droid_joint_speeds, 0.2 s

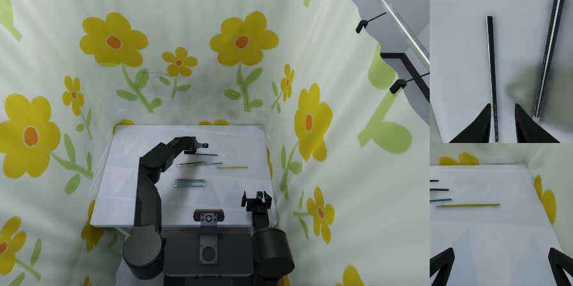R joints 23 2 -5 -123 -5 3 31, 330 -227 104, 93 0 -35, 0 -100 -1, 99. L joints 74 -10 -107 36 34 -35 -24, 648 114 39, 42 -8 -90, -90 2 -43, 24. Camera -105 -10 1269, 54 -1 -84, 0 -100 1

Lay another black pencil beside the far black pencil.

[0.00, 0.00, 0.00, 0.00, 0.00, 0.00, 0.00, 0.01, 0.01, 0.22, 0.00, -0.31, 0.20, -0.55, -0.04, 0.75]
